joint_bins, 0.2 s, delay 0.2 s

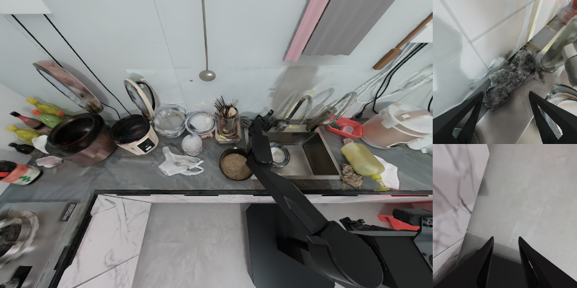R joints 1 24 -13 -4 -59 6 5, 147 -530 -519, 12 -31 -94, -94 -34 0, 43. L joints 82 -29 -97 37 81 -37 -21, 811 212 39, 56 -54 -63, -73 -68 -6, 82. Torso joints 140. Base. Camera 220 568 756, 50 1 -87, 0 -100 -1

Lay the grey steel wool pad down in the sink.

128 128 128 128 128 128 128 111 126 134 128 116 127 123 131 212 128 128 128 128
